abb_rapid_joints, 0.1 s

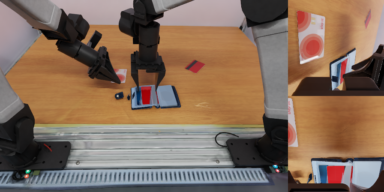R joints 49 122 93 -61 -1 47, 219 0 39, -2 2 -100, 3 -100 -2, 55. L joints -15 98 46 -18 49 -28, 233 99 58, 3 -78 -62, 5 -62 78, 0. Camera -196 31 425, 70 -3 -71, -3 -100 2
T_ROB_R: MoveAbsJ [48.9,122.1,93.1,-61.0,-1.3,47.0], vmax, fine, tool0;
T_ROB_R: g_MoveTo 55.1;
T_ROB_L: MoveAbsJ [-14.8,97.9,46.2,-18.2,48.6,-27.5], vmax, fine, tool0;
T_ROB_L: g_MoveTo 0.0;

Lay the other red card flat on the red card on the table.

T_ROB_R: MoveAbsJ [48.9,122.0,91.8,-59.6,-1.0,47.2], vmax, fine, tool0;
T_ROB_R: g_MoveTo 57.0;
